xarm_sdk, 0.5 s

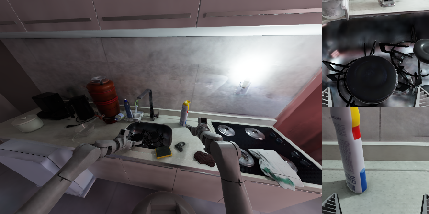R 588 -249 130, 84 -12 -53, -14 -99 -1, 119. L 542 245 10, 68 -22 -70, -30 -95 1, 119. Base. Camera 53 26 660, 84 -1 -54, 0 -100 0
right.set_servo_cartesian([588.4, -249.1, 130.1, -179.4, -58.2, -8.6])
right.set_gripper_position(843)
left.set_servo_cartesian([542.1, 245.5, 9.7, 179.3, -45.7, -16.9])
left.set_gripper_position(840)
base.move(0.0, 0.0, 0.0)

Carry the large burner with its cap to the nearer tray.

right.set_servo_cartesian([588.5, -249.2, 130.0, -179.4, -58.2, -8.6])
left.set_servo_cartesian([562.8, 238.3, -10.4, 179.0, -45.0, -16.2])
base.move(-0.2, -0.1, 0.0)
